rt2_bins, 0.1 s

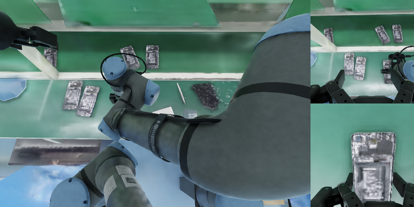R 378 131 13, 0 0 -100, 0 -100 0, 75. L 375 303 418, 47 2 -88, 1 -100 -2, 88. Camera 76 -4 749, 39 1 -92, 1 -100 -1

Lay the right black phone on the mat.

0 128 128 127 128 128 128 154 128 128 128 128 128 128 0
